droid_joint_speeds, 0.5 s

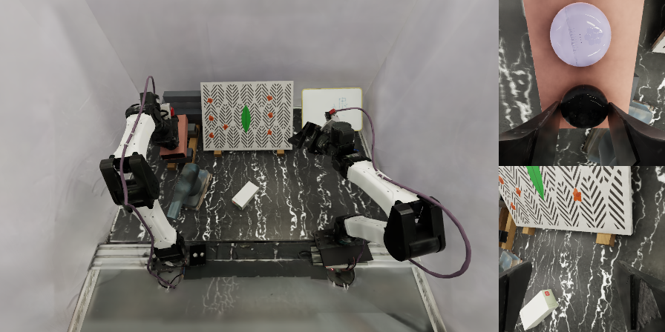R joints 6 66 38 4 -17 32, 348 -200 178, 84 38 -38, 10 -81 -58, 90. L joints 3 110 99 -54 1 3, 433 326 143, 42 0 -91, 0 -100 0, 50. Camera -150 46 852, 52 -4 -86, -11 -99 -2

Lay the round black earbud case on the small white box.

[0.00, 0.00, 0.00, 0.00, 0.00, 0.00, 0.00, -0.12, -0.11, 0.11, -0.22, 0.00, -0.01, 0.91]
